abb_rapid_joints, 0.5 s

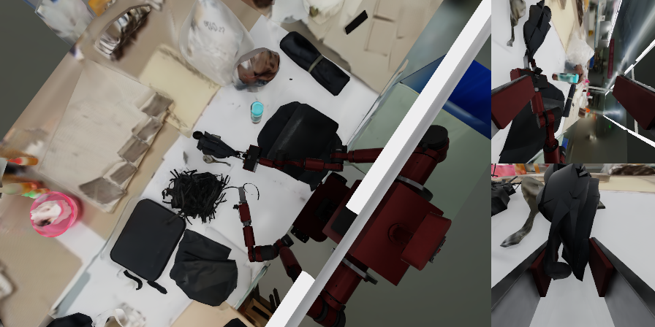R joints 131 -114 -101 -35 -40 18 32, 655 59 19, 87 26 -42, 29 -96 0, 32. L joints -101 -96 106 -141 -26 85 -76, 509 214 318, 67 -68 -31, 22 -22 95, 91. Camera 551 125 1290, 2 -4 -100, -82 -57 0
T_ROB_R: MoveAbsJ [130.7,-114.3,-101.3,-34.8,-39.7,17.8,32.3], vmax, fine, tool0;
T_ROB_R: g_MoveTo 31.7;
T_ROB_L: MoveAbsJ [-101.0,-96.1,106.2,-140.9,-26.0,85.4,-75.6], vmax, fine, tool0;
T_ROB_L: g_MoveTo 90.9;

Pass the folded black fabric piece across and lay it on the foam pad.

T_ROB_R: MoveAbsJ [126.4,-112.3,-104.1,-52.5,-22.3,29.2,15.2], vmax, fine, tool0;
T_ROB_R: g_MoveTo 0.3;
T_ROB_L: g_MoveTo 92.0;
